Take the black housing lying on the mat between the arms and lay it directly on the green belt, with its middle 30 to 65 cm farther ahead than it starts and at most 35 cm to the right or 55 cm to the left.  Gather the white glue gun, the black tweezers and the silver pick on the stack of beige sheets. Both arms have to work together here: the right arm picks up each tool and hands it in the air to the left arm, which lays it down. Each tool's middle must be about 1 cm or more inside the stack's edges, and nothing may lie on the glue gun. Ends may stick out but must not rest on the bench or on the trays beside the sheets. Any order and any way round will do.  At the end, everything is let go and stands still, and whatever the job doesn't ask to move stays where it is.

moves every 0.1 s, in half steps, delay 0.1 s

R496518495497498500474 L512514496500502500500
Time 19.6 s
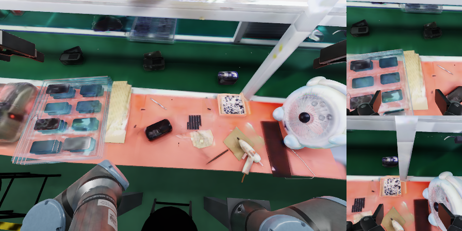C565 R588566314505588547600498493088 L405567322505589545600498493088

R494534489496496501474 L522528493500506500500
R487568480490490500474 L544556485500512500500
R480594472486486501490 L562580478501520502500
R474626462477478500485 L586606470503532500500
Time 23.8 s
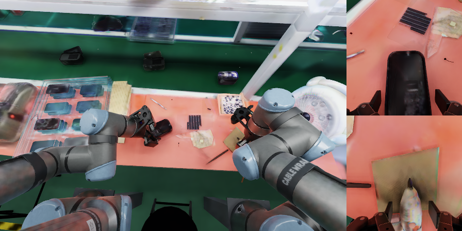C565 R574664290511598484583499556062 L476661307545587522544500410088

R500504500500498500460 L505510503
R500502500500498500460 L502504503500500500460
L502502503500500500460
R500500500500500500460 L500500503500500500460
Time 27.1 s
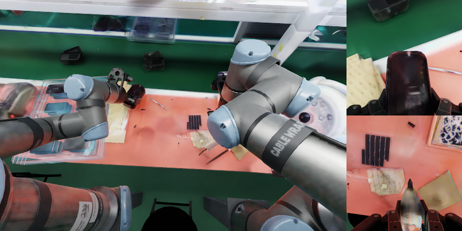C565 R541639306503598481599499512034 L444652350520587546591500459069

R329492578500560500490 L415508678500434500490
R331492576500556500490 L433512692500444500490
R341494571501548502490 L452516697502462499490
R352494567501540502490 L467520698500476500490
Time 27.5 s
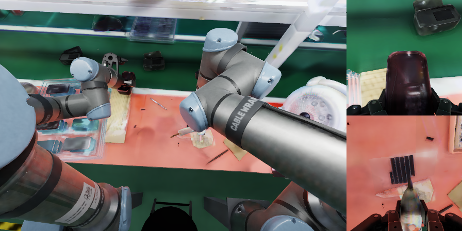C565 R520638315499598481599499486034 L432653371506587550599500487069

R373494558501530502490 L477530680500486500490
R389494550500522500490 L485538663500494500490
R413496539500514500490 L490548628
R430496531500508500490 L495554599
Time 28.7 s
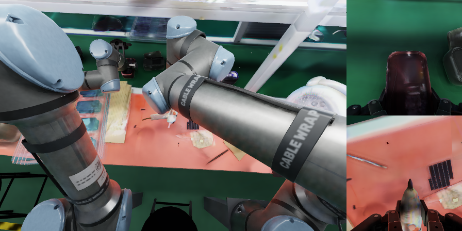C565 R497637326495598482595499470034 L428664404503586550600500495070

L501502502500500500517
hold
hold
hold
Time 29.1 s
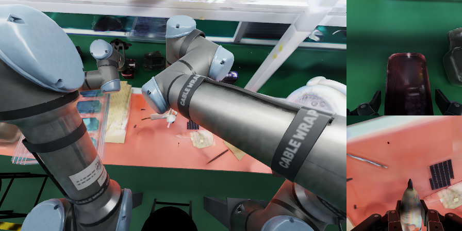C565 R496637326495598482595499470034 L428665404503586550600500495088

L499488486
L498476468
L498454437
L497434410
L503414375500502500500
L510400349498506501500
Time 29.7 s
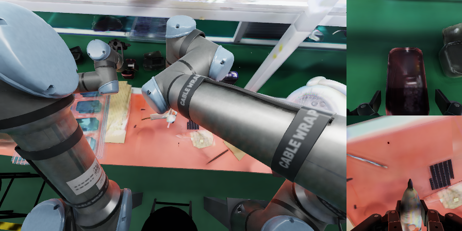C565 R496637326495598482595499470034 L429660398503586550600500495088

L523396333498522504467
L535396326495540507467
L546404327495558509467
L554410331494572512490
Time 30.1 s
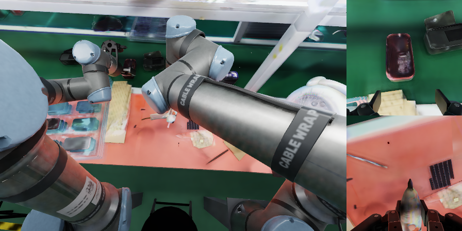C565 R496637326495598482595499470034 L431648379505587549599502487082

L559418337497584515479
L563424342498592517494
L570432347499596518500
L574438349499598518500
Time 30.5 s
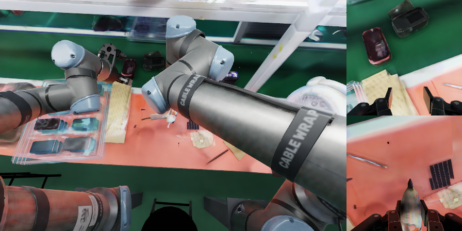C565 R496637326495598482595499470034 L438637360515589544589507455055

L582444353502600519500
L588450353502600519500
L599458354505598516500
L606464357507594515500
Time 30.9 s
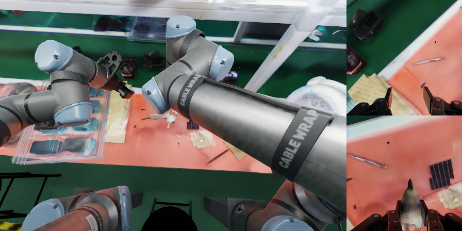C565 R496637326495598482595499470034 L447630342525590536562513423055

L608470363507584512500
L607476368507574512500
L597480381507558509500
L587484394505546506500
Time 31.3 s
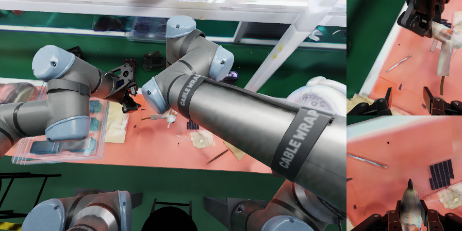C565 R496637326495598482595499470034 L460626326531591528530519406055

L572488414504530505500
L557490431502518503500
L543494448501510502500
L533496461
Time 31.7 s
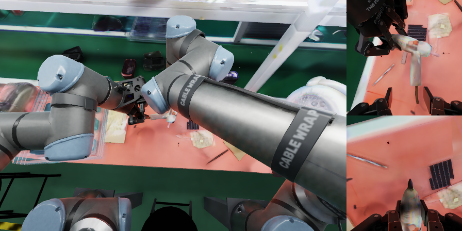C565 R496637326495598482595499470034 L470624315533591525515521403055

L520498474
L512500483
L505500491
L502500493
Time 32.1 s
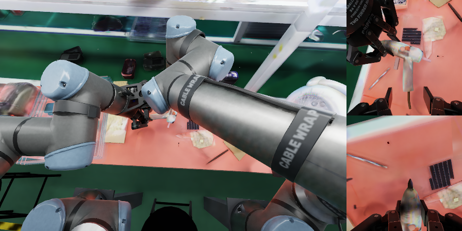C565 R496637326495598482595499470034 L473624312533591525514521403055

L502500496
L500502497
hold
hold
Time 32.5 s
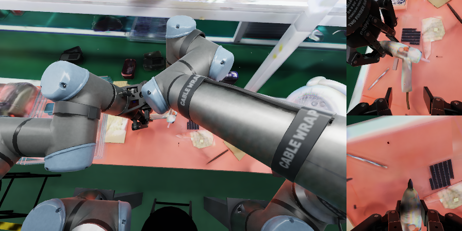C565 R496637326495598482595499470034 L473624311533591525514521403055

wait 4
L505516506
L513534513500504500500
L518552516
L523566520
L524564517
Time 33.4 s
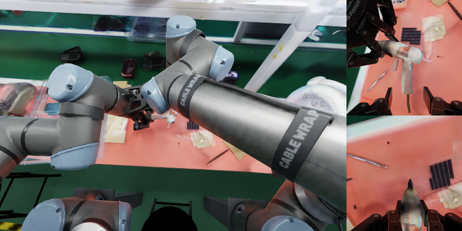C565 R496637326495598482595499470034 L474627312533591524513521403055

L521558514
L516544510
L513534507
L508522504
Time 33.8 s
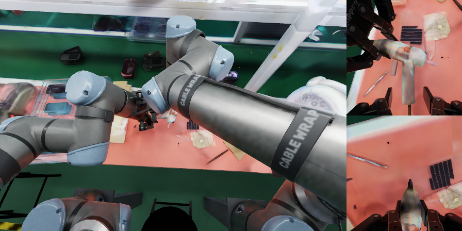C565 R496637326495598482595499470034 L476634314534591524512521403055

L505512503
L503506500500500500460
L503504500500500500460
L502502499500500500460
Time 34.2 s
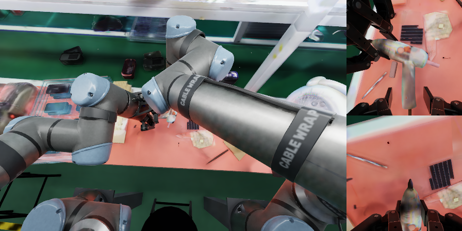C565 R496637326495598482595499470034 L477636315534591524512521403055

hold
L502500499500500500460
L500500500500500500472
L500500500500500500474
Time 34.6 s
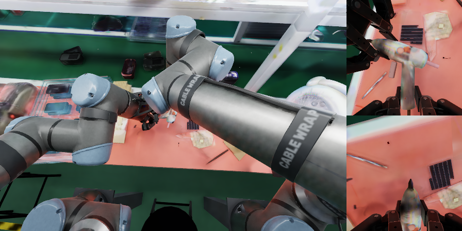C565 R496637326495598482595499470034 L477636315534591524512521403026

L500500500500500500474
L500500500500500500474
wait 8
R500500500500500500522
R500500500500500500522
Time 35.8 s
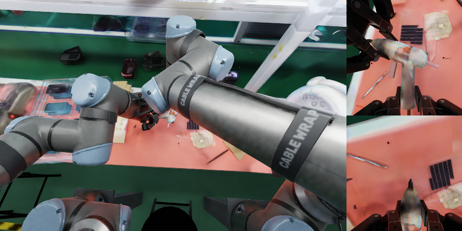C565 R496637326495598482595499470034 L477636315534591524512521403026

R502484503500500500522
R502470506500500500522
R500450513500500500522
R499436518500500500505
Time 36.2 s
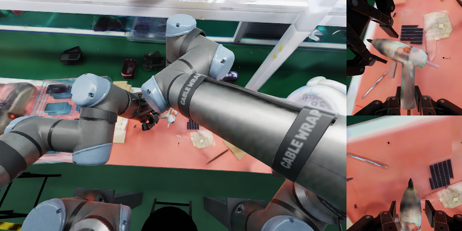C565 R496636326495598482595499470054 L477636315534591524512521403026

R490448526502496499500 L483500508
R482464532503494500500 L467500516
R475494536507478499500 L438500532500488500490
R470520537510466497500 L415500545500474500490
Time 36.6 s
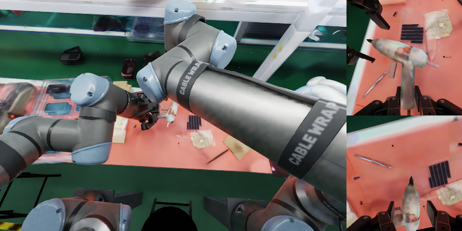C565 R495629329495598482596499471056 L476636315534591524512521403026

R469542535517444496489 L393500558500450500490
R466556535525428496489 L378500565500430500490
R467566532530412499489 L368500569500410500490
R468572531534402501490 L364502570500398500490
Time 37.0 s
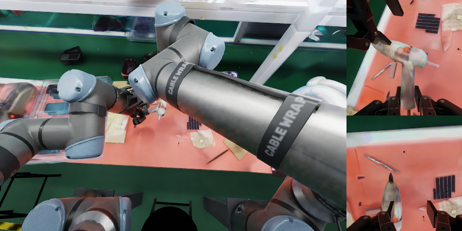C565 R491633333499599488600500491053 L464637322529591529529521407026

R470576527535394505500 L368508572500390500490
R472578525535392508500 L371518572500386500490
R473578524533394512500 L375532574500386500490
R476578522531398513500 L378544577500386500490
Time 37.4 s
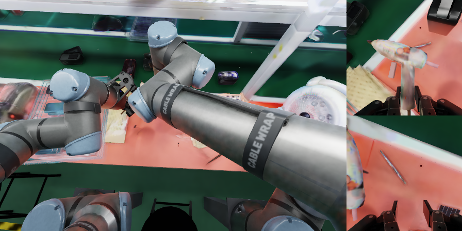C565 R487641337498600502594501533045 L449638330513591538566520428026

R478576520527410514500 L389556579503398500490
R480574516523420513500 L399568578503410500490
R481570515516438510500 L417572572503434500490
R483568514512452508500 L430574566501454502490
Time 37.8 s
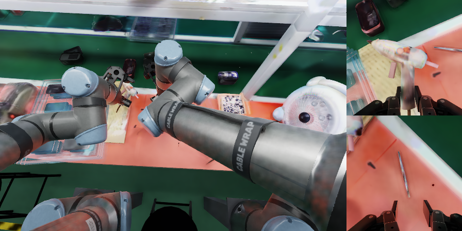C565 R484650339489599512574500567045 L435644340496591540590521463026

R486560511507470505500 L446566554500472500490
R489554512505482503500 L457558545500484500490
R492544509501490502500 L468544533500492500490
R495536507 L476534527
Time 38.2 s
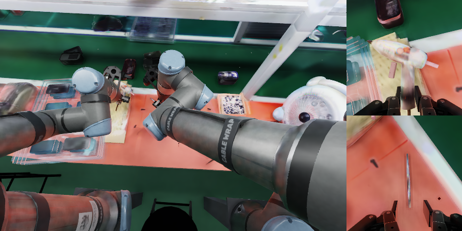C565 R481657341484598514563499577045 L428653346490591539595521476026

R498524504 L484522518
R500516503 L489512512
R501510502 L493506508
R501506502 L497502505
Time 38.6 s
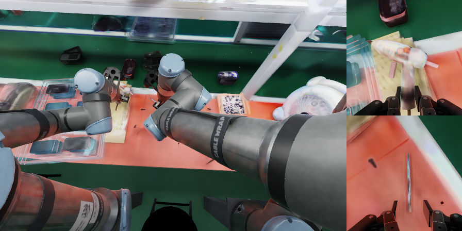C565 R481660342484598513562500579045 L426656349489591539595521477026

L498500504
hold
hold
hold
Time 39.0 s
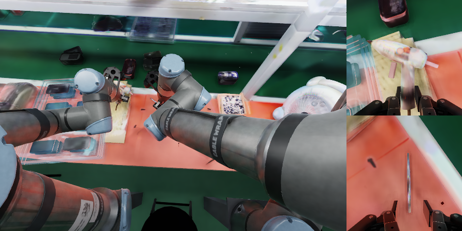C565 R481661342484598513562500579045 L426656349489591539595521477026

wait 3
R491508505 L499510498
R485518510 L499522498
R482526512 L499530498
R482530512 L500534497
R485528510 L500530497
R489524506 L500526497
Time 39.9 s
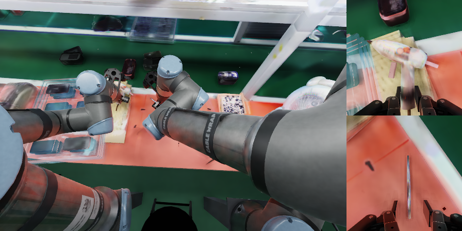C565 R479664343484598513562500579045 L426659349489591540595521478026

R493518503500498500460 L500518497500500500514
R496510501500498500460 L500510497500500500512
R497506500500498500460 L500506497500500500512
L502504499500500500512
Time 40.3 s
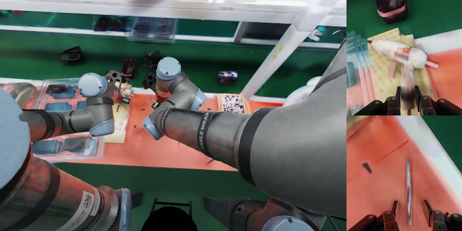C565 R478666344484598513562500579040 L426661349489591540595521478027

R499502498500500500466 L500504497500500500511
R499500498500500500481
R499500498500500500495
R499500498500500500495
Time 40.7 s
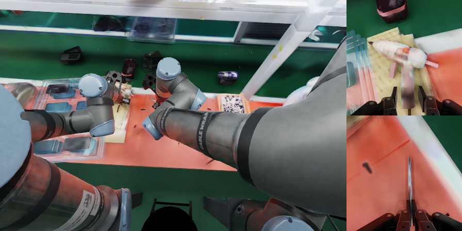C565 R478666344484598513561499579005 L426661349489591540595521478038

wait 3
R503482498 L502478499
R506466495 L502458496
R512434483 L510424484497498500500
R516410469 L517396476497494500500
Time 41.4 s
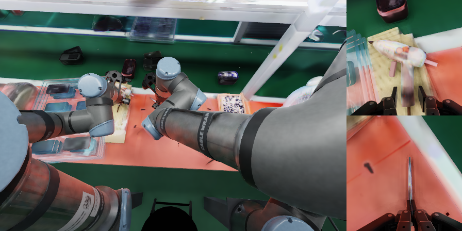C565 R478665343484598513561499579004 L426660349489591539595521478038

R518396439 L533384455483472498492
R520390413 L545382438472452497492
R517402389 L560398421457428491492
R514418374 L570412408448410486490
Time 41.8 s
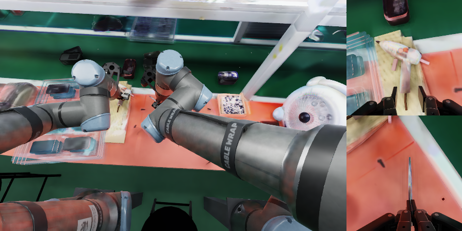C565 R480653337484598513561500579004 L429648344487594532597519486036

R512438378 L581428402441398478500
R510454384 L589440403439392472500
R508468407 L599448413438390465500
R506476424 L610454423442390459500
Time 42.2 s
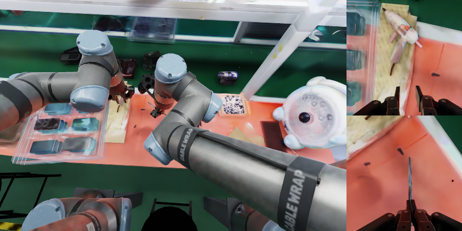C565 R481645323484598513561500579004 L438639333488599504597510522029

R505484445 L616462440449396456500
R505488458 L620466455457404455500
R504492473 L614472473466420461500
R502496483 L607476486474434464500
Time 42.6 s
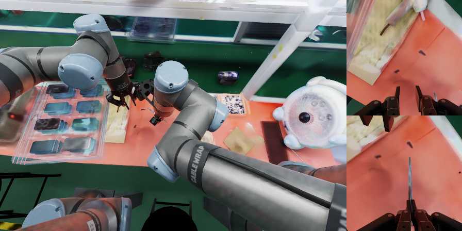C565 R482642315484598513561500579004 L451635325510598482580503560029

R501498492 L590482494482452474500
R502498496 L577486500487466480500
L560490501493480488500
L548492503497490493500
